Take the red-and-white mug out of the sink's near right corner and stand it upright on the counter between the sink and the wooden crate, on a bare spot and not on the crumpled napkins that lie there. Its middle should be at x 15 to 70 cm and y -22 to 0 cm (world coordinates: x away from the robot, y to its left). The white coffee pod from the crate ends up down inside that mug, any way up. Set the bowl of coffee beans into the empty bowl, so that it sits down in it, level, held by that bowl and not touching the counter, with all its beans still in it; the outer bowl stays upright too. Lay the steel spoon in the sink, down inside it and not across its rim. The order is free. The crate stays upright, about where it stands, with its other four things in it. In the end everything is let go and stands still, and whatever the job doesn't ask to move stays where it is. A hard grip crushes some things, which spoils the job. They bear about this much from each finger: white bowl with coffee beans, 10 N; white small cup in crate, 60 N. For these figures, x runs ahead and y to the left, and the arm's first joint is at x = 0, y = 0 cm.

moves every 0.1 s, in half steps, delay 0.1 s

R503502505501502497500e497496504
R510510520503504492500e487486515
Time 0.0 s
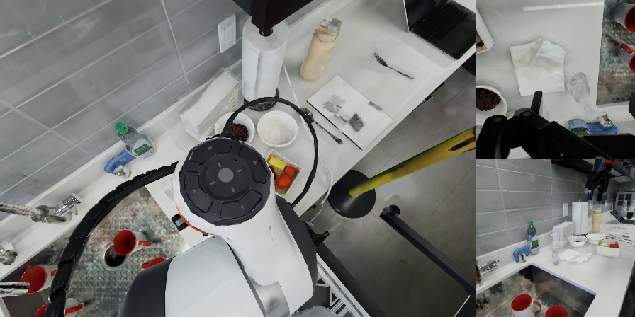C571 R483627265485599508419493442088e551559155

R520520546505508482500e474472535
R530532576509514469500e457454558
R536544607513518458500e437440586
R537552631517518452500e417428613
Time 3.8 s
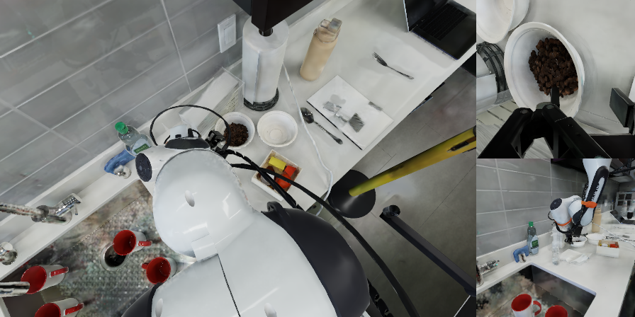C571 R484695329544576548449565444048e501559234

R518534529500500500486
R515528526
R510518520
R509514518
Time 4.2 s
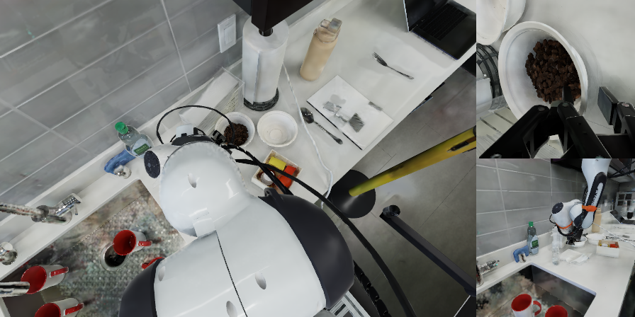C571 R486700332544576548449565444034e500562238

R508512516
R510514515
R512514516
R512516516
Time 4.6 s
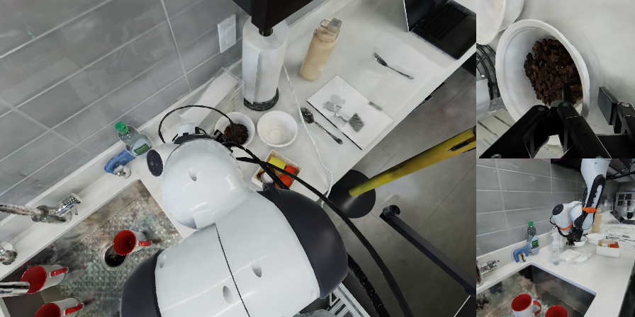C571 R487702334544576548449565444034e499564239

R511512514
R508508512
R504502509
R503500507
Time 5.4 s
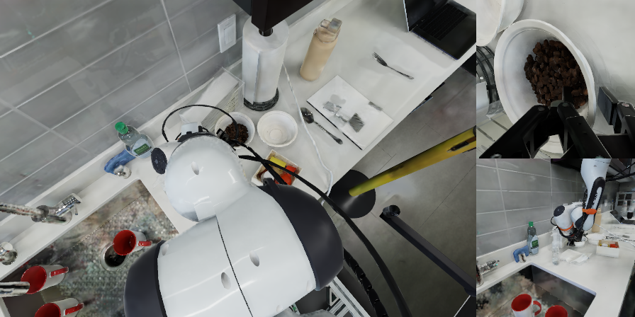C571 R489703335544576548449565444034e499565241

hold
hold
hold
hold
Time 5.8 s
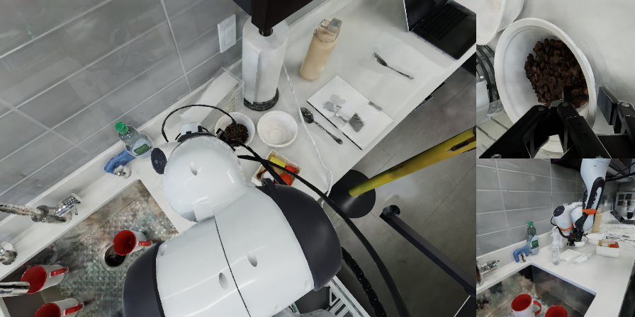C571 R488703335544576548449565444034e499565241

hold
hold
hold
R502500499500500500480
R502500499500500500480
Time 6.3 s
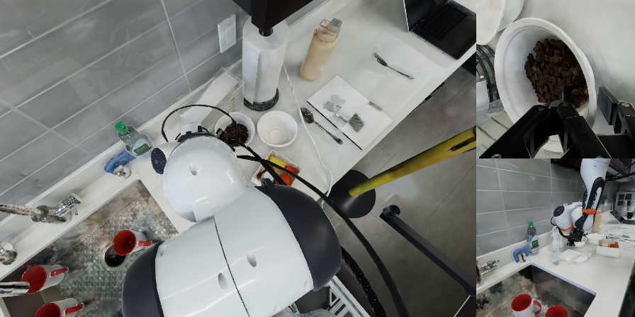C571 R488703336544576548449565444031e499565241

R500500500500500500482
R499500498500500500492
hold
hold
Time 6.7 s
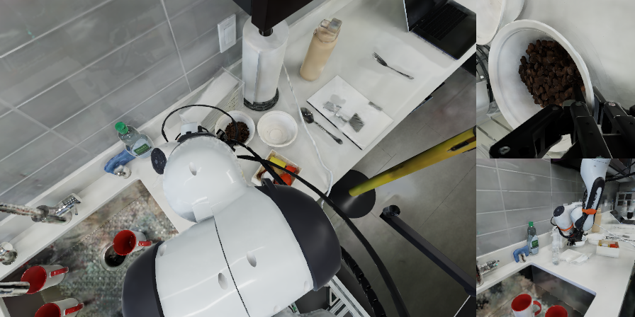C571 R488703336544576548449565444013e499565240

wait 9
R502482499
R502466499
R509430496
R516396492
R554380487499502498500
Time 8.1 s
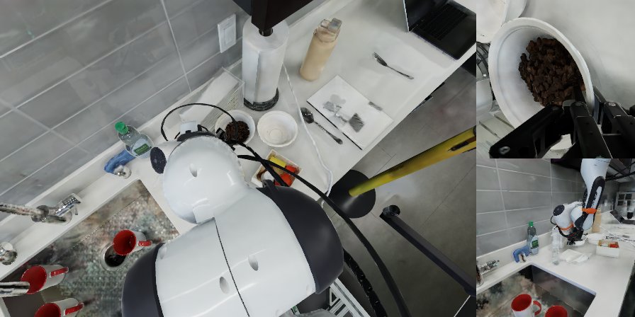C571 R488699337543576549449566445013e500562238

R591376481498504496500
R616410478496506497500
R626448475496508497500
R621478475495508498500
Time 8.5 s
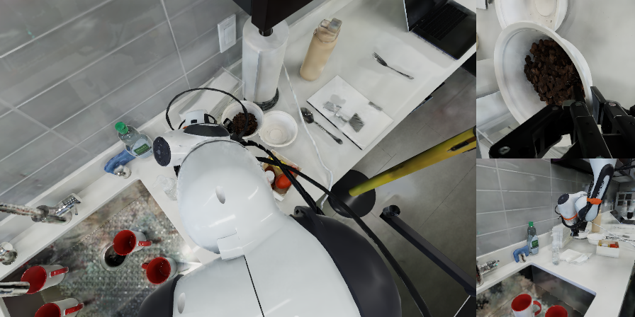C571 R502685337546574549447567448014e507556231

R583494478495504498500
R572498483
R564496489497500499500
R563492492
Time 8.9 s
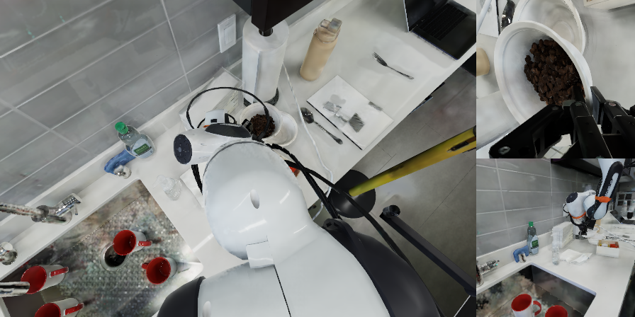C571 R512686336549574546447567449014e510555230

R559490494498502501500
R552490493
R536490492
R529490491
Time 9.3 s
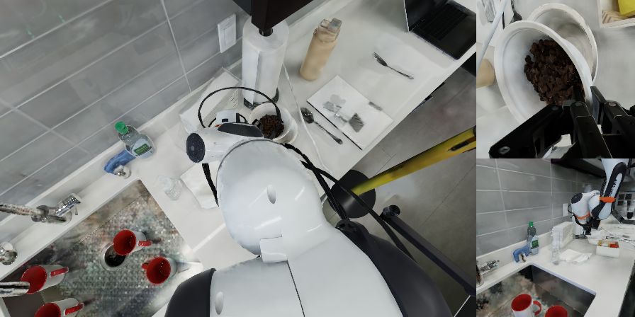C571 R520686336550574545446567449014e512555231

R525488492
R527488491
R527488491501500502500
R529488491
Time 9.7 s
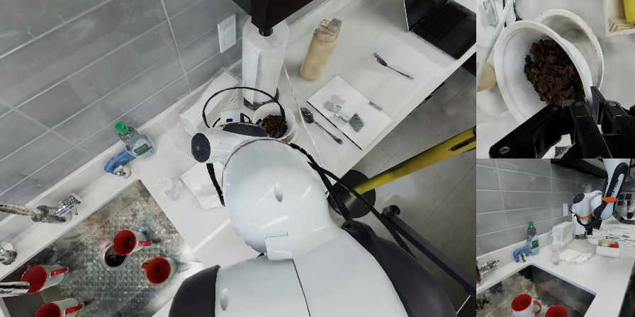C571 R522686336550574545446567449014e513555231

R527488491
R521488492
R515488490
R509488491
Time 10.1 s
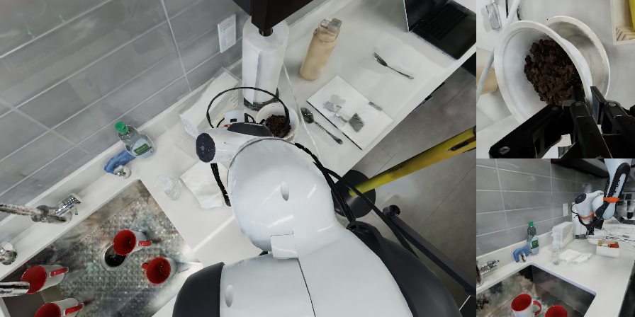C571 R525687336550574545447568449014e513555231

R507488492
R507488492
R507488492
R507488492
R505490493
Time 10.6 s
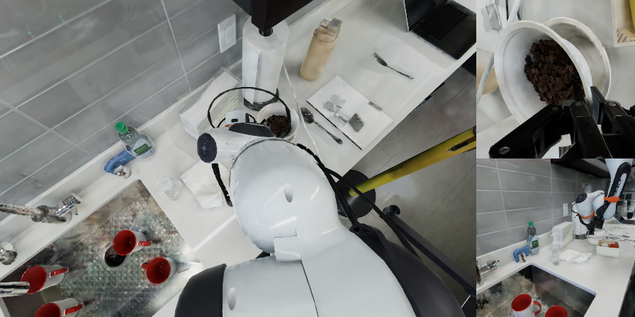C571 R526686335549574546446567449014e514554230

R504494494
hold
hold
R499504503
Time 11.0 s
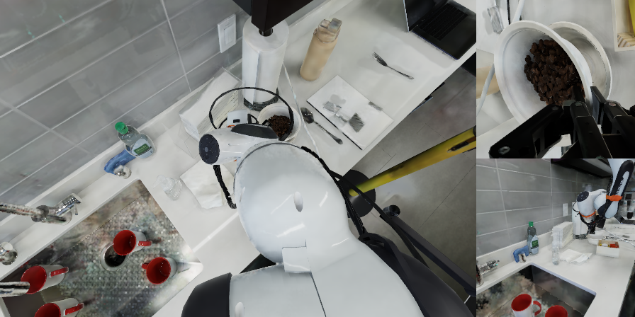C571 R526685334549574546445567450014e515553229

R499504503
R500502504
R500502504
R500502504
R500502504
R500502504
R500502504
R500516513501500502500
R500526522
R501530524
R503534525502502504500
R503532525
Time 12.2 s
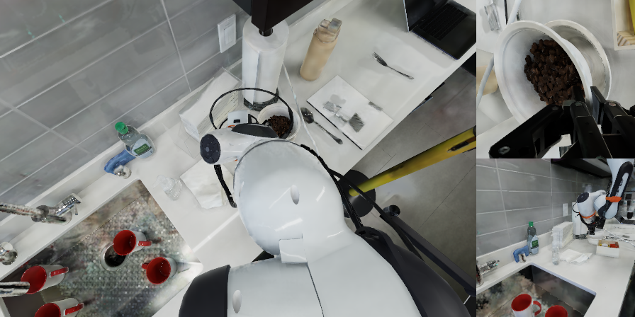C571 R526687336548575546445566449014e514555231

R502530523
R501524521504502503500
R502524519
R503522516
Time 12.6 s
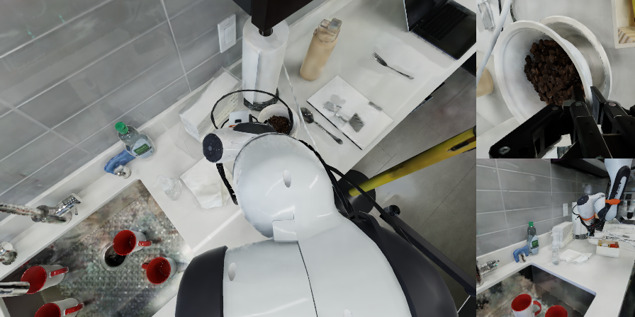C571 R526691338548575546444566450014e513557234

R503524516
R502518514
R502514513
R501508511
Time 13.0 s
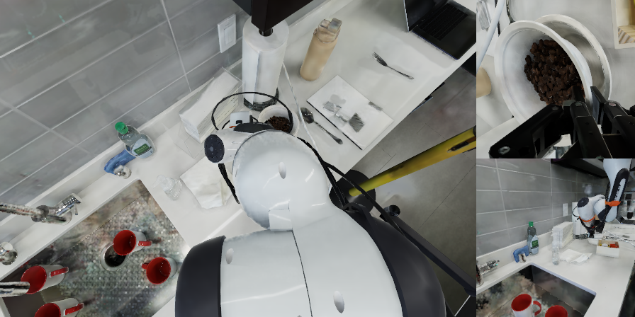C571 R527693338548575546444566450014e513558236

R500506509
R500504509
R500504509
R499504507
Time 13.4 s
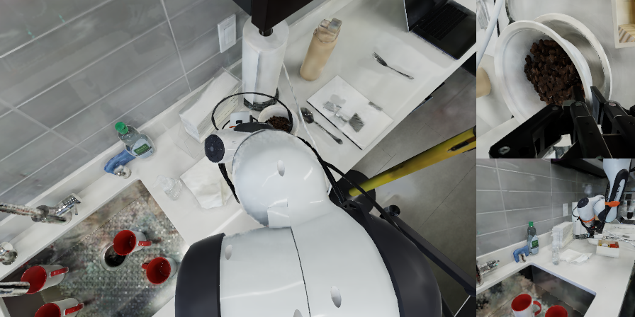C571 R527693339548575546444566450014e513558237

R500504504501500502514
R499502503500500500514
R501500502500500500512
hold
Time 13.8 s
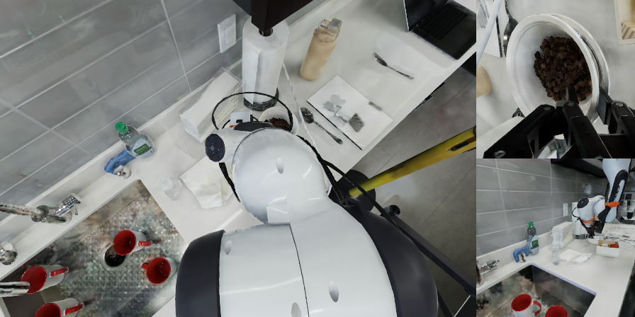C571 R527693340547575547444566451028e513559237

R500502496
R500504496
R500504496
R500504496
R500502496
R500502496
R498502496
R498502496
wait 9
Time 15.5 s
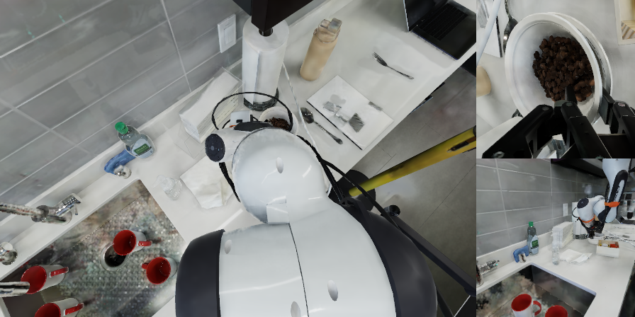C571 R527694340547575546444566451028e513559238

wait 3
R495490494
R489480487
R485456478498500501500
R483432470497500504500
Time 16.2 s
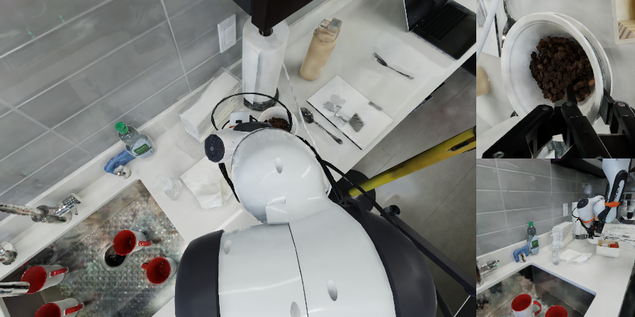C571 R526694339547575546443566450028e513558236

R513422485489498510500
R544418499485496514500
R572424512480494518500
R569442514483494515500
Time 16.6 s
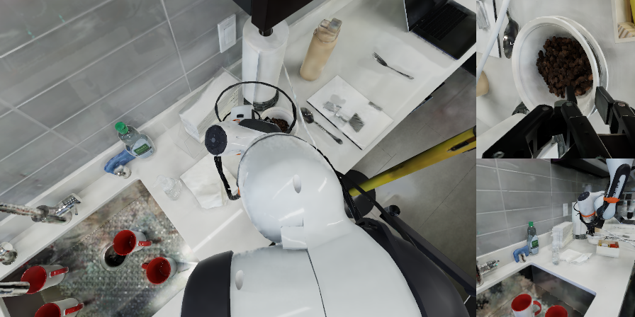C571 R530685339541582540439557445028e517555231

R575458517484492517500
R573470523482492518500
R577474530479492521500
R561476530485492516500
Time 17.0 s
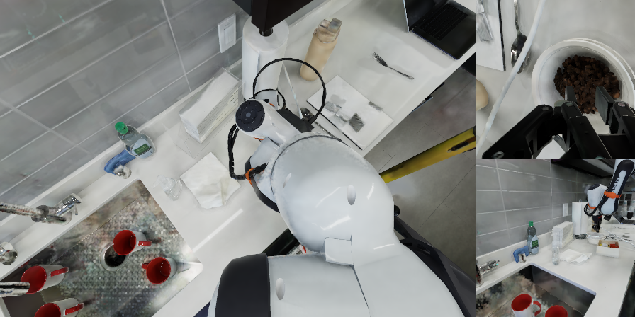C571 R542682340533589531435545439028e522554230

R563480538485490516500
R566488541484490517500
R576494548480492518500
R567496543482492513500
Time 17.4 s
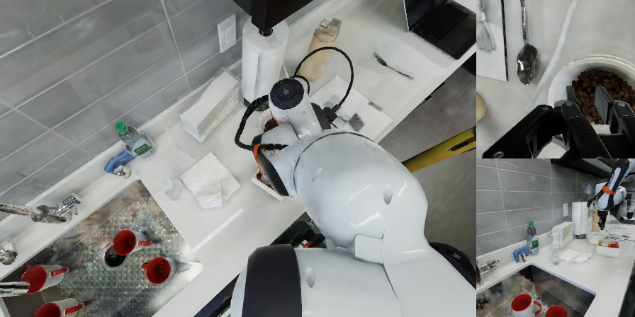C571 R553680343524594525433534435028e527555232

R571498546483492515500
R571500546481492516500
R577498549478492519500
R565496547482492518500
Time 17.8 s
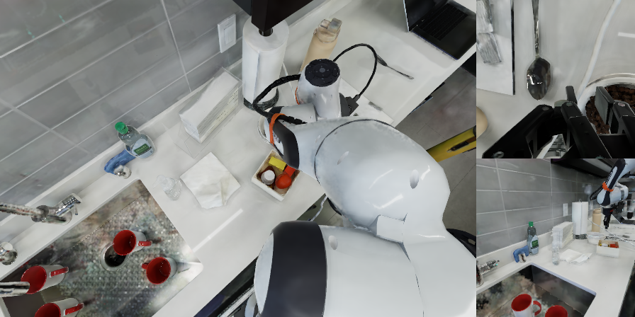C571 R562680346518597517432525431028e532558236

R566500550480492518500
R569506551479492521500
R575510555476492525500
R557508550484492521500
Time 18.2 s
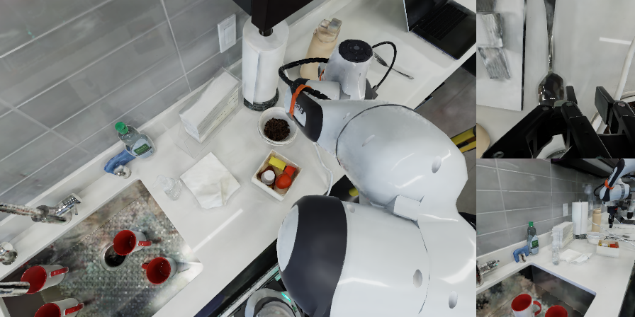C571 R574681350509599507431511428028e538564242

R545526547488494517500
R529540542493494512500
R517544536494494512500
R512540534496494511500
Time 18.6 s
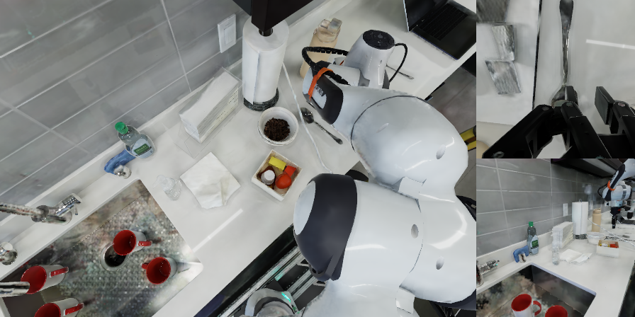C571 R581686353504600501432504427028e544571249

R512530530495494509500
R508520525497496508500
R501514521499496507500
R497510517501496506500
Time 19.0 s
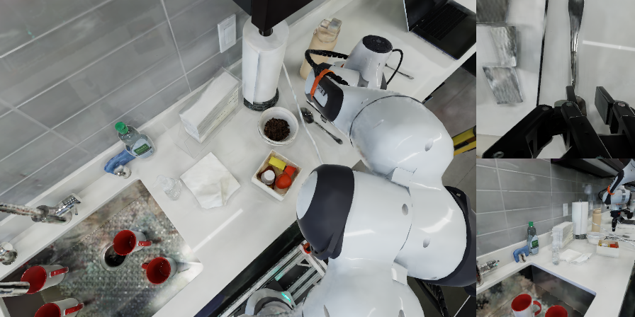C571 R583693355503600499432501427028e546577253

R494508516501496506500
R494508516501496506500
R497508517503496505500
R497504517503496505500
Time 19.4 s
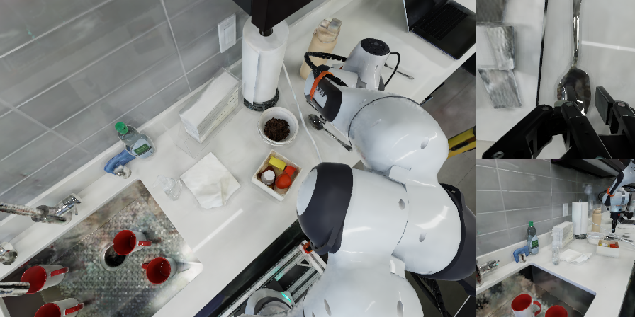C571 R583695355502600498432500427028e547578254

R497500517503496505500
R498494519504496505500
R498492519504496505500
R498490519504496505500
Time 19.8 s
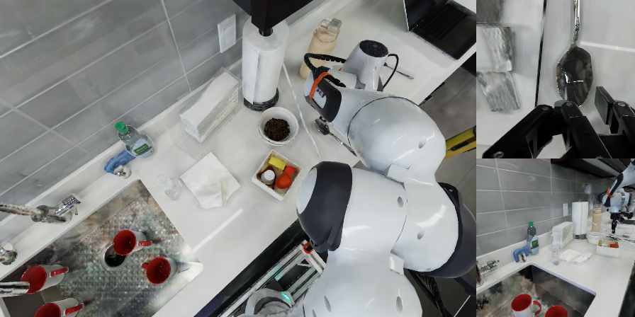C571 R583696355502600498432500427028e547579254

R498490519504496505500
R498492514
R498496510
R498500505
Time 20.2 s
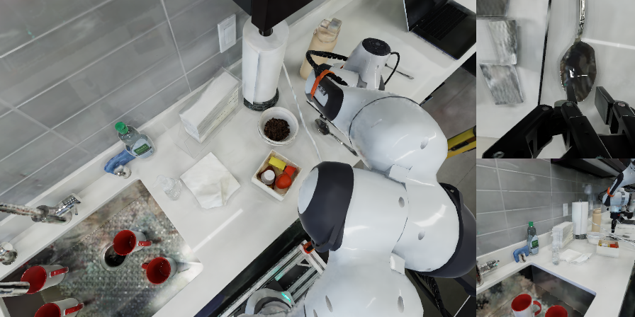C571 R583695357500600500433500426028e547579254

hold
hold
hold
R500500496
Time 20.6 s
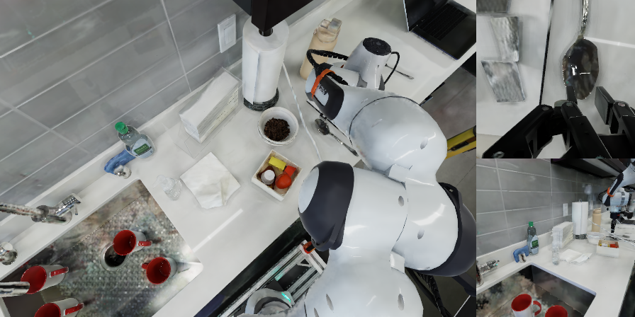C571 R583696357500600500433500425028e548580254

R500498496
R500498496
R500498496
R500498496
R500498496
R514502482
R528504471
R547510451
R561514433500498500500
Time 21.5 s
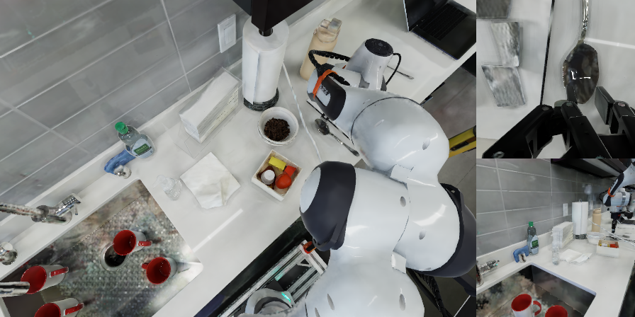C571 R587697354499600499433499425028e550579253

R558514432
R547524442
R529532455
R517536465
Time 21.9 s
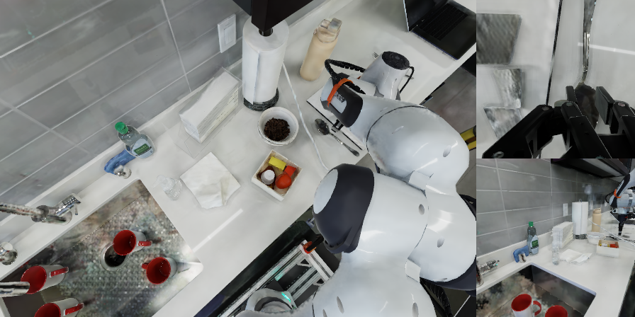C571 R596701346499600498434498425028e553579252

R506530475504496498500
R502530486
R501530493
R501530497
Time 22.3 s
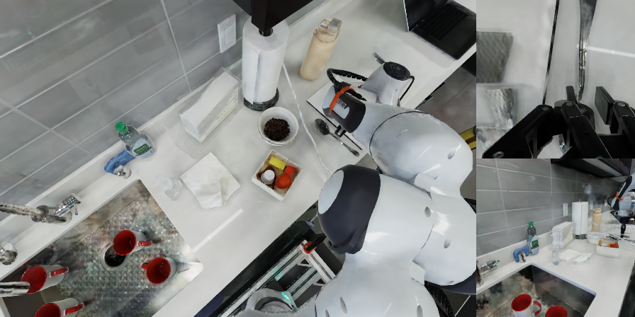C571 R596704344498600498434497425028e554580251

R500530500
R502524499
R503522501
R503522501
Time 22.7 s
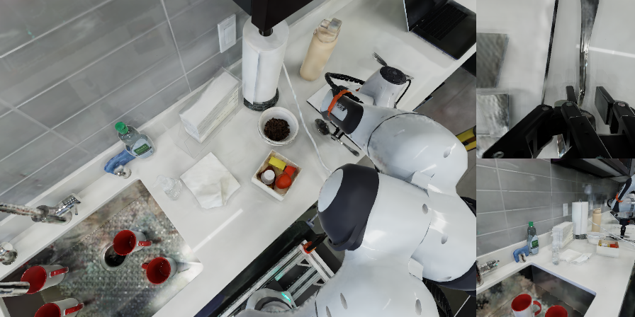C571 R596708344498600498435497424028e554581252

R503524501
R503520501
R503516501
R504510503
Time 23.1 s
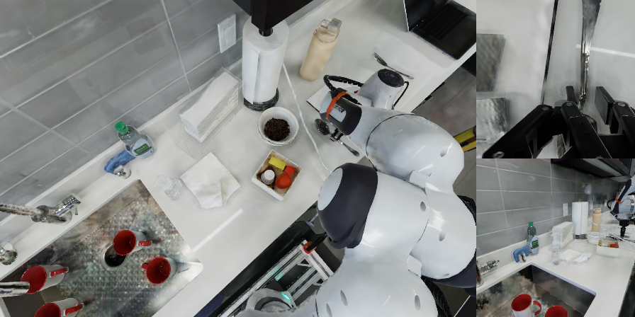C571 R596710343498600498435497424028e555582253

R504506503505500496500
R503504501
R503504496
R502502495
